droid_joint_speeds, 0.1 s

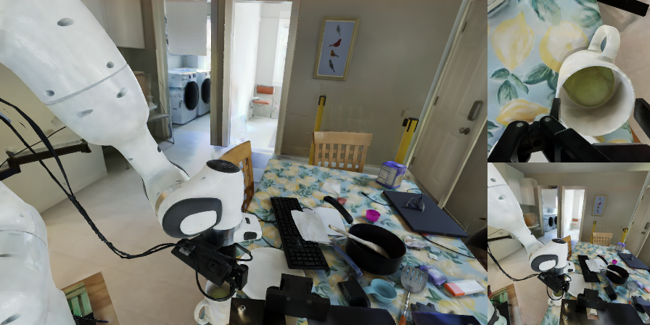R joints -3 -11 -9 -164 -3 154 -22, 349 -62 109, 0 0 -100, -26 97 0, 72. Camera 91 -407 655, 61 67 -41, 76 -65 6

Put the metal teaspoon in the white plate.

[0.00, 0.00, 0.00, 0.00, 0.00, 0.00, 0.00, 0.14]
